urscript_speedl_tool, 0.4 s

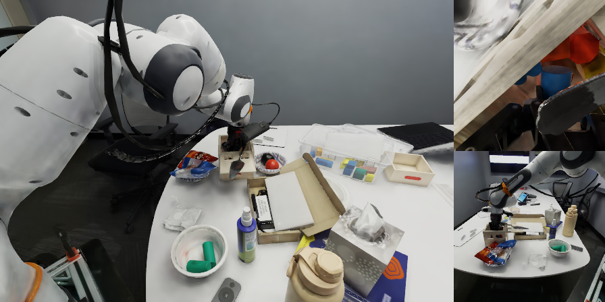R 5 529 796, -12 99 10, -70 -1 -72, 31. Camera 602, -2 54 84, 100 5 0

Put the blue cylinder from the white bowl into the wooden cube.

speedl(in_tool([0.000, 0.000, 0.000, 0.00, 0.00, 0.00]), a=5)
rq_move(254)
